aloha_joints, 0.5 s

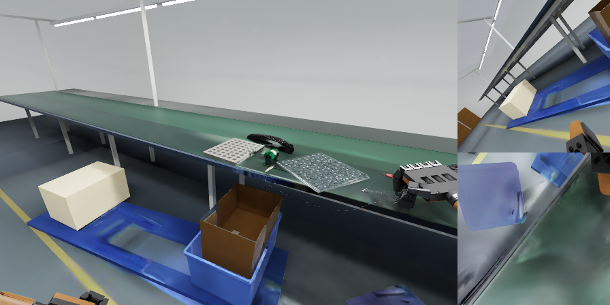R joints 98 -43 77 83 -64 -33 -73, 745 -615 19, 24 3 -97, -78 60 -17, 22, tips -96 -80 142, -88 -103 141, -63 -117 138, -37 -90 43, -19 -109 34. L joints -74 -79 -146 81 -72 -107 11, 571 502 -292, 88 28 -38, 27 -96 -7, 151, tips -94 46 167, -183 208 115, -159 231 111, -37 91 42, -18 109 35. Torso joints 250. Base. Camera 82 1 492, 92 1 -40, 1 -100 -1
[-1.299, -1.375, -2.548, 1.421, -1.264, -1.864, 0.187, 1.00, -0.094, 0.046, 0.167, -0.183, 0.208, 0.115, -0.159, 0.231, 0.111, -0.037, 0.091, 0.042, -0.018, 0.109, 0.035, 1.703, -0.758, 1.339, 1.455, -1.117, -0.572, -1.277, 0.14, -0.096, -0.080, 0.142, -0.088, -0.103, 0.141, -0.063, -0.117, 0.138, -0.037, -0.090, 0.043, -0.019, -0.109, 0.034, 0.250, 0.000, 0.000, 0.000]

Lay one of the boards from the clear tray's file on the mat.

[-1.299, -1.375, -2.548, 1.421, -1.264, -1.864, 0.187, 1.00, -0.094, 0.046, 0.167, -0.183, 0.207, 0.115, -0.159, 0.231, 0.111, -0.037, 0.091, 0.042, -0.019, 0.109, 0.034, 1.687, -0.747, 1.346, 1.458, -1.093, -0.570, -1.285, 0.14, -0.096, -0.080, 0.142, -0.089, -0.103, 0.140, -0.064, -0.118, 0.138, -0.037, -0.090, 0.043, -0.019, -0.109, 0.034, 0.250, 0.000, 0.000, 0.000]
